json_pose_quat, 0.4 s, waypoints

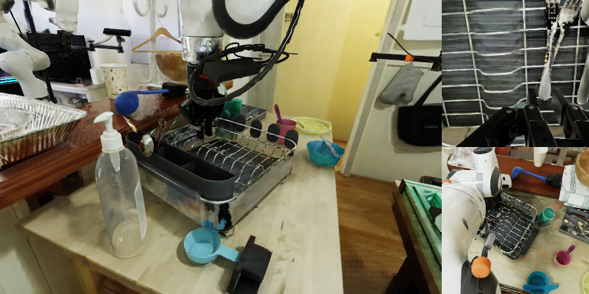R 643 149 159, 0 -4 -100, 32 95 -4, 20. Camera 391 614 380, 36 -82 -44, -91 -42 4
{"arm": {"position": [0.643, 0.149, 0.159], "rotation": [0.001, 0.162, 0.987, -0.019], "gripper": 0.020}}

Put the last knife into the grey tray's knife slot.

{"arm": {"position": [0.654, 0.162, 0.133], "rotation": [0.001, 0.165, 0.986, -0.002], "gripper": 0.019}}
